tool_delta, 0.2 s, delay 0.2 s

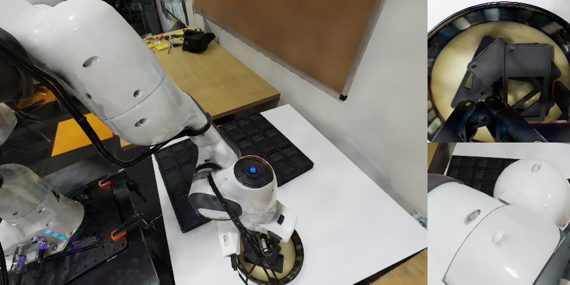R 71 648 226, 9 100 0, -16 1 99, 63. Camera 696, -7 71 70, 100 10 0

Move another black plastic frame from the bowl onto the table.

R500500501501500500472
